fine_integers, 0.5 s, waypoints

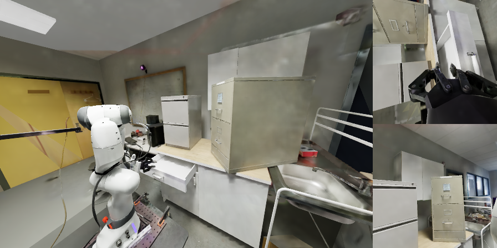R 368 168 68, 87 -39 -31, -28 14 -95, 42. Camera -172 -558 637, 81 54 -23, 54 -84 -4
36839,16819,6752,-11350,17964,-12876,4227

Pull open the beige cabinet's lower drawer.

50294,1054,16400,-10067,18941,-14295,4174
